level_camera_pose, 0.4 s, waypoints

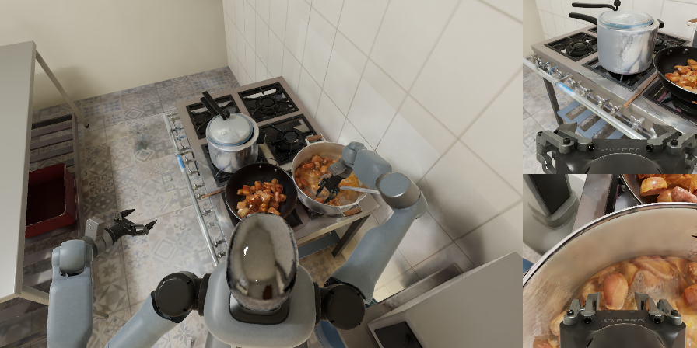R 303 1137 641, -31 93 -20, -54 0 84, 49. L -427 971 473, 35 58 74, 90 1 -44, 103. Camera 1210, 2 82 57, 100 -2 0
R576784410469593480446500584049 L393743368535558574590501456103

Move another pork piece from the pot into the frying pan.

R575786410468593480445500584043
